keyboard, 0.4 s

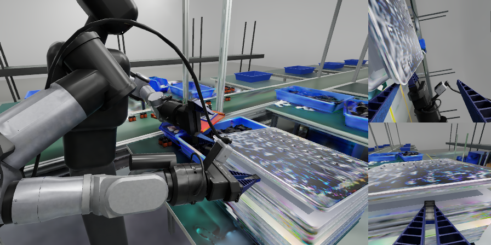R 179 338 404, 92 14 36, 37 0 -93, 17. L 92 258 549, 71 -3 -71, -13 -99 -9, 103. Camera 556, 0 40 92, 100 0 0

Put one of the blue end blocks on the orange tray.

R> a23 r3 s8 q4 x14
